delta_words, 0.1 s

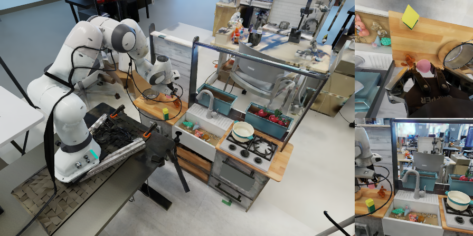R -62 883 1091, 8 97 23, -90 -3 44, 44. Camera 1152, 0 71 70, 100 0 0

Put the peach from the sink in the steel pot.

R left 26 up 10 away 9 tipnear 1 cw 3 close 40
